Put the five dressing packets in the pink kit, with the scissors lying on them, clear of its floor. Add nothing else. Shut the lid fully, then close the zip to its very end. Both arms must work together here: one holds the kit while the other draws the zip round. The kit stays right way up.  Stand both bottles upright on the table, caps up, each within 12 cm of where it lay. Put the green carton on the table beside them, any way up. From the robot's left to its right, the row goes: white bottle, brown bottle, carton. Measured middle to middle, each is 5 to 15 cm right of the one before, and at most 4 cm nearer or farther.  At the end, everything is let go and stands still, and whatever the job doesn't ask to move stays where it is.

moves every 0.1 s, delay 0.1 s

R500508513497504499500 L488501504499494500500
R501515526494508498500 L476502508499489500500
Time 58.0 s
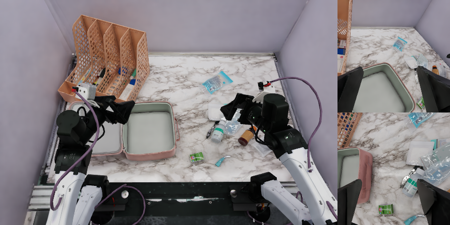C560 R561682361470546583591540511089 L462659356551499586580462453089

R502519534493511498500 L469503511498486500500
R502518542493514498500 L464503511499483500500
R503508546497516499500 L463503510498483500500
R503496546501516499500 L464503509498483500500
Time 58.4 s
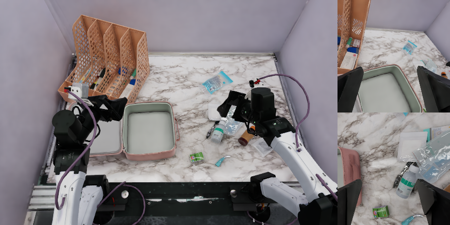C560 R561697369480563575594535496089 L453660359537501593586461466089

R503494550503517499500 L462503508498482500500
R503499550501518498500 L461503507498482500500
R503502547501517498500 L462502506499483500500
R504504548500517497500 L460502504499482500500
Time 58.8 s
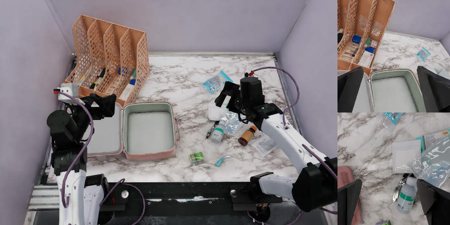C560 R561701382492568573593531482089 L441662361520503598590461483089

R504505548501517497500 L460502502499482500500
R504504548501517496500 L461502501499482500500
R504507548501517495500 L461503499498482500500
R504508547500517495500 L460503498498482500500
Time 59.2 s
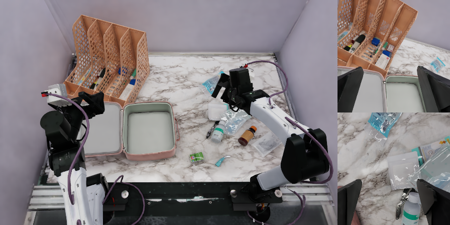C560 R561707394505572569592525468089 L430662362503504600592460499089

R505508545500517494500 L461503498498482500500
R506510543499517493500 L472501498499487500500
R507513541498517492500 L484499499500493500500
R508514537498516492500 L493497499501496501500
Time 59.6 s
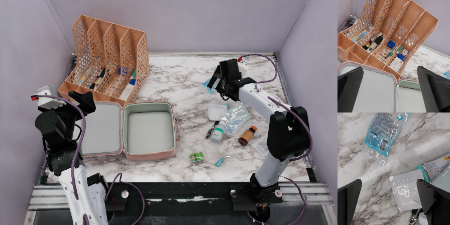C560 R561713408517573566588519456089 L421664362490507599591460512089

R508516537497516491500 L495496499
R509516535497516490500 L496496499
R508514533497515490500 L497496499
R509509521498512491500 L498496499
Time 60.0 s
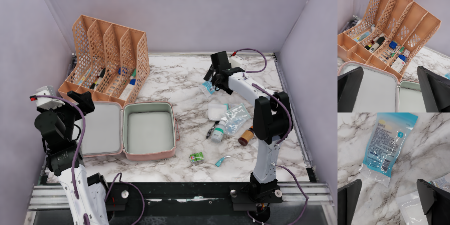C560 R561719421529574561583512446089 L421664361489507599591460513089

R510507514498511491500 L498496500
R510504512499510492500 L499496500
R507502515500510492500 L500496500
R507504513499509493500 L500496500
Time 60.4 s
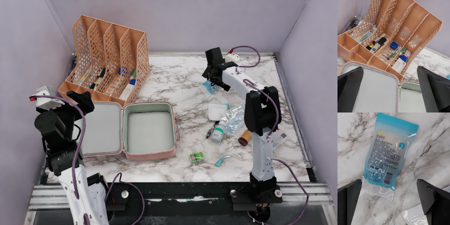C560 R562723427536573557580507440089 L420664361487507599590460515089

R507505508498508493500 L501496500
R507503506498507494500 L501497500
R507501505499506494500 L501497500
R507500505500506494500 L500497500
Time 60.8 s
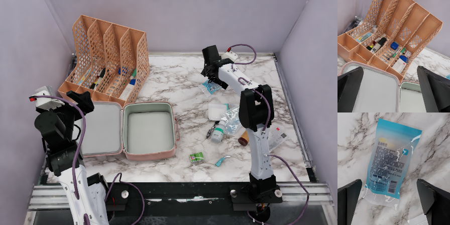C560 R562725430541573554577504437089 L420664361487507599590460515089

R507501505500506494500 L500497500
R507501505500506494500 L500498500
R506500503500505495500 L500498500
R506498500500504495500 L500498500
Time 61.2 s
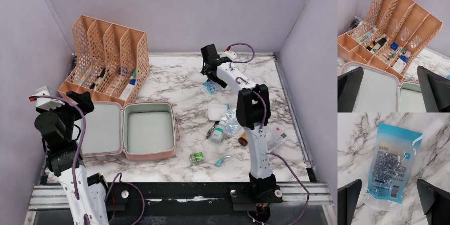C560 R562726432543573553576502435089 L420664361487507599590460515089

R506496498500504496500 L501498500
R505495499501503496500
R505495499501503496500
R505495500501503496500
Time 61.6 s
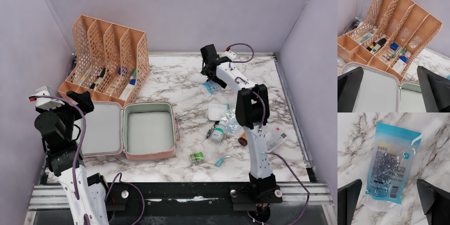C560 R563727432544573552576501435089 L420664361487506599591460514089

R504496500501503497500
R503497500501502498500
R502500499
R501502499
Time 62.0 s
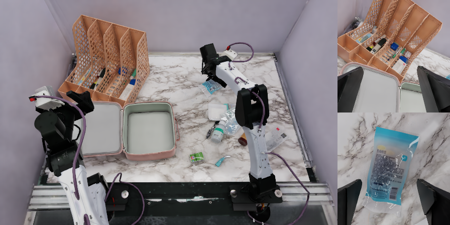C560 R564725432547571552574500433089 L420664361487506599591460514089

R501502499
R500502499
R499503499
R500502499
R500502499
R500502499
R500502499
R500502499
R500502499
R499502499
R500502499
hold
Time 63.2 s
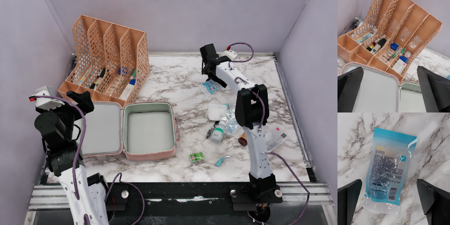C560 R564725432548571552574499433089 L420664361487506599591460514089

hold
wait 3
R497512505
R495525509
R495531509
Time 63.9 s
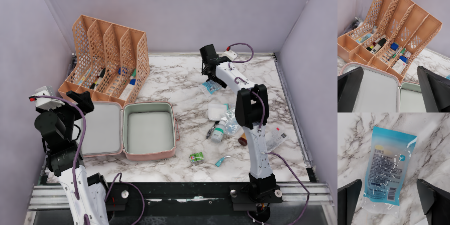C560 R564727432548571552574499433089 L420664361487506599591460514089

R496533507
R497523505
R497513505
R497507505503500501500
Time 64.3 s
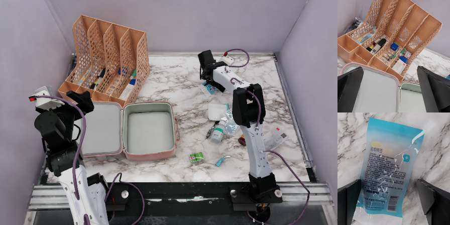C560 R564737433548572550574497433089 L420663361487506599591460514089

R497508505
R498510503
R498511503
R498509502
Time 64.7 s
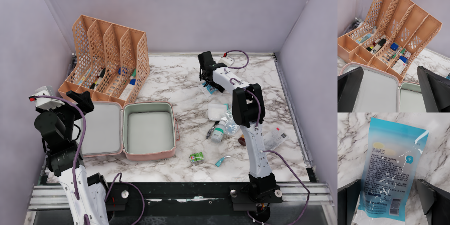C560 R563738434548571552574499433089 L420663361487506599591460514089

R498507501
R499507500500499500494
R499507500499499500494
R498507500499499501488
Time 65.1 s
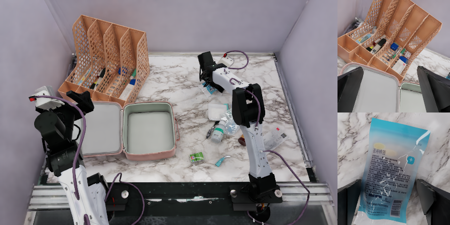C560 R563738434548570552574500433084 L420663361487506599591460514089

R498507499499499501488
R498507499499499501488
R498507499499500501488
R498507498498500501488
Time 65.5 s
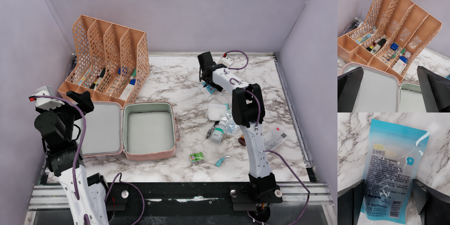C560 R563738434549570553574500433073 L420663361487506599591460514089

R498507498498500501488
R498507498498500501494
R498507498499500501494
R498494498499500501494
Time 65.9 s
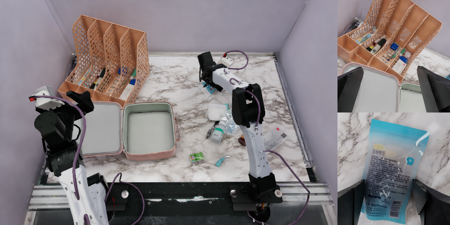C560 R563738434549570553574500433073 L420663361487506599591460514089

R498482498499500502504
R498472498
R498462498
R500463500
R502466502
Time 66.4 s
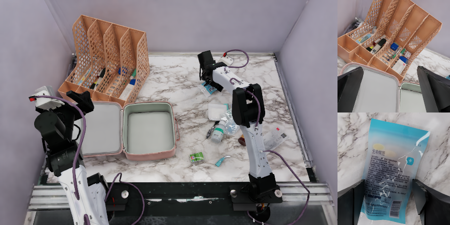C560 R562736433546573550575499434073 L420663361487506599591460514089

R503472502503501499500
R503472503504501499500
R502471505505501499500
R502471506505501499500
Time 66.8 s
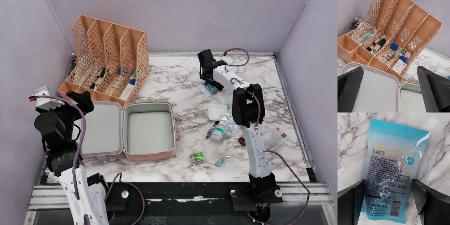C560 R562736432546574549575497434073 L420663361487506599591460514089

R502472506505501499500
R502474506505501499500
R503480503504501499500
R503483502503501499500
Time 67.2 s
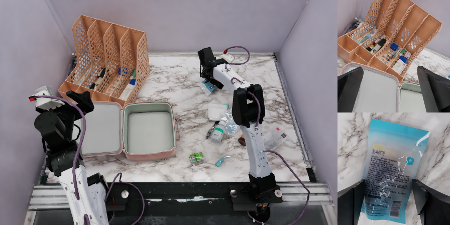C560 R562733433546573550575498434073 L420663361487506599591460514089

R503485502503501499500
R503490502
R502496501
hold
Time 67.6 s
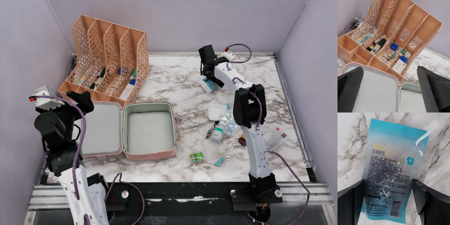C560 R563728434547571552574500433073 L420663361487506599591460514089

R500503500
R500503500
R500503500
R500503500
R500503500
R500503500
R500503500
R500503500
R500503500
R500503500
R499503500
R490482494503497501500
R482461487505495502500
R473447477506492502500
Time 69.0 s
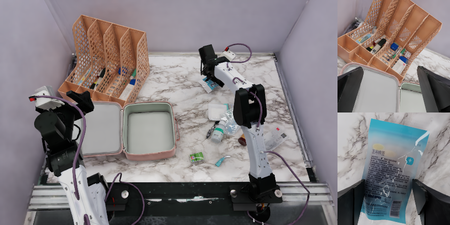C560 R562728432547571552575499433073 L420663361487506599591460514089

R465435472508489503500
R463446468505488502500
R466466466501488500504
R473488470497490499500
